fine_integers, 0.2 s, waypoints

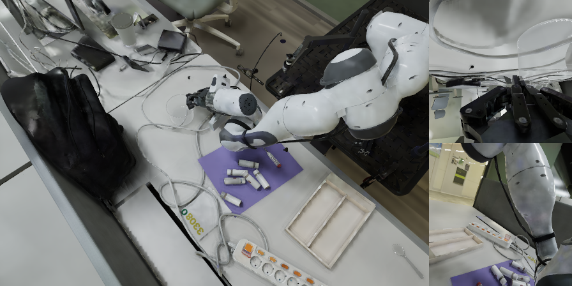R 473 -489 80, 11 -80 -58, 99 8 8, 4. Camera 835 95 983, -29 -35 -89, -75 66 -1
47340,-48932,8040,15924,16537,-7234,431

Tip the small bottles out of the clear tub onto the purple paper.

48479,-49151,7321,15478,16732,-7344,22
